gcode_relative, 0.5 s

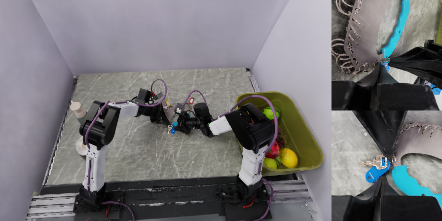R 337 -48 19, 33 81 -49, 91 -41 -7, 0. L 370 -7 29, 11 -78 -62, -21 -63 75, 2. Camera -141 19 881, 57 -2 -82, -6 -100 -2

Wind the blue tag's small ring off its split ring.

T1 G91 G1 X-0.5 Y-0.3 Z-0.9 A-0.1 B0.2 C-0.2 S0.0
T2 G91 G1 X1.3 Y1.9 Z-0.7 A-0.1 B-0.3 C0.5 S0.0
